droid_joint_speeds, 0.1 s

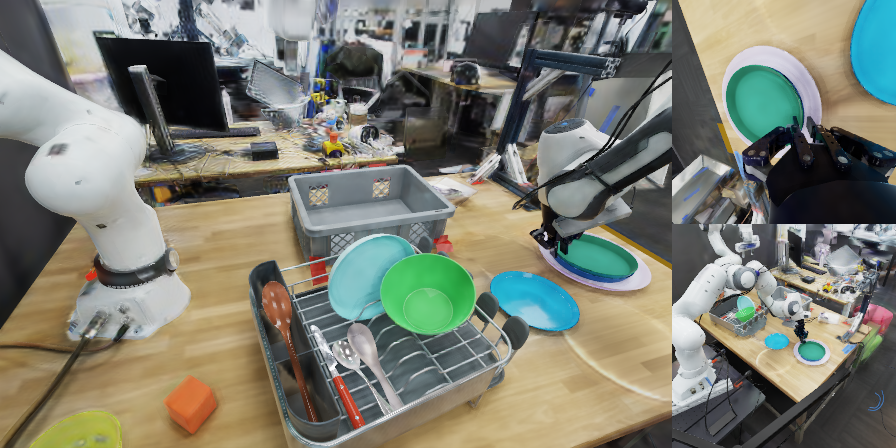R joints 3 52 -12 -93 -19 141 20, 653 -150 41, -7 -36 -93, 16 92 -37, 20. Camera 186 576 545, 80 -23 -56, -27 -96 2

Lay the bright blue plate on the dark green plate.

[-0.01, 0.00, 0.01, 0.01, 0.00, -0.01, 0.00, 0.77]
